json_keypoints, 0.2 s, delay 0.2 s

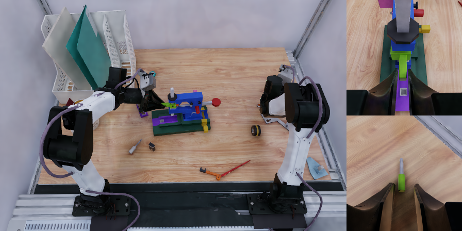R 500 -422 21, 76 -57 -31, -60 -80 1, 26. L 339 94 146, 9 -96 -27, -99 -10 1, 10. Camera -200 51 920, 53 0 -85, -1 -100 -1
{"right": {"points": [408.5, -353.7, 57.8, 513.6, -403.8, 20.9, 486.2, -440.5, 21.1]}, "left": {"points": [327.6, 209.2, 178.8, 324.0, 92.7, 146.6, 353.7, 95.7, 146.2]}}

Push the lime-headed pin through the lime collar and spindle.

{"right": {"points": [408.6, -353.9, 56.5, 514.5, -401.6, 18.6, 487.9, -438.9, 18.8]}, "left": {"points": [327.4, 209.0, 178.9, 328.6, 93.0, 146.7, 348.5, 95.0, 146.4]}}
